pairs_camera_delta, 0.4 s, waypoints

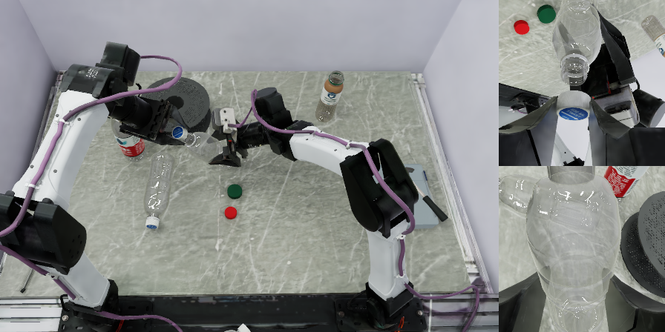R -94 -39 982, -95 20 23, -13 -95 29, 53. L -149 -70 855, 39 23 89, 34 -94 10, 29. Camera 948, 2 -52 -86

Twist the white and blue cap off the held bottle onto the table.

R: position x=+64 y=-121 z=+52 rotation rx=-4.6 ry=-1.1 rz=+27.0 grip=-12 | L: position x=+23 y=+64 z=+73 rotation rx=-2.3 ry=-3.8 rz=+27.0 grip=-14
